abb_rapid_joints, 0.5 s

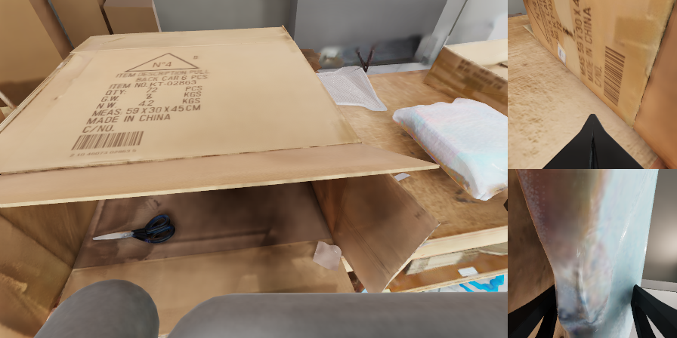R joints 10 44 43 -71 -56 -58 1, 474 -562 105, 98 14 -17, 17 4 98, 58. L joints 45 41 72 -92 45 2 -90, 267 552 110, 83 -49 -26, -50 -86 1, 0. Torso joints 709. Base. Camera 64 59 541, 70 1 -71, 0 -100 -1
T_ROB_R: MoveAbsJ [10.0,44.0,43.3,-70.8,-56.4,-58.0,1.4], vmax, fine, tool0;
T_ROB_R: g_MoveTo 57.9;
T_ROB_L: MoveAbsJ [45.3,41.5,72.3,-91.6,44.9,2.0,-90.2], vmax, fine, tool0;
T_ROB_L: g_MoveTo 0.0;
Set_torso [708.6];
Set_base [0.0,0.0,0.0];

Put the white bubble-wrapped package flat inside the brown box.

T_ROB_R: MoveAbsJ [18.3,32.7,59.3,-89.1,-47.1,-50.3,-11.6], vmax, fine, tool0;
T_ROB_R: g_MoveTo 17.8;
